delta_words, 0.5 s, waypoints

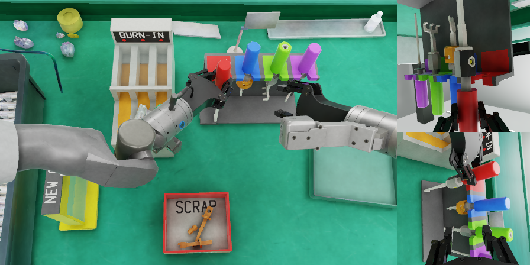R 168 556 290, -55 60 58, -1 -70 72, 41. L 61 601 364, 59 38 72, -77 0 63, 26. Camera 838, 2 93 38, 100 -2 0

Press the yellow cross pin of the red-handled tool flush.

R right 0 tipaway 0 open 1 L left 1 up 1 away 35 tipaway 0 close 26
